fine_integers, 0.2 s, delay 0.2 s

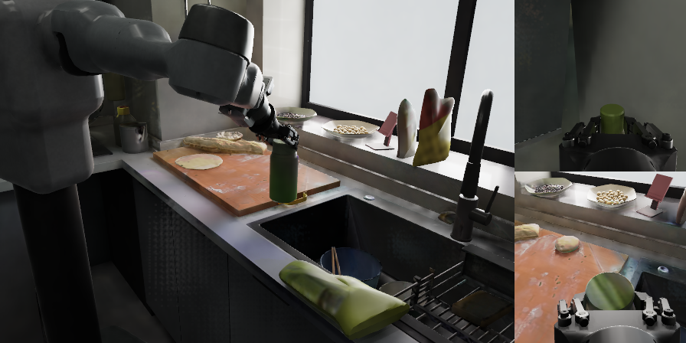R 471 -357 205, 77 10 -63, 12 -99 0, 65. L 737 681 491, 79 56 -25, 58 -82 -1, 33. Camera -490 -921 553, 77 53 -35, 56 -83 0
47122,-35685,20486,-27817,-1680,-13266,6492,73743,68062,49116,-21158,-6672,-16417,3300

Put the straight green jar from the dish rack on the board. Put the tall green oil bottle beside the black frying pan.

49775,-27772,21002,-27005,-3741,-13069,2407,75676,73871,45053,-20799,-6907,-16498,0
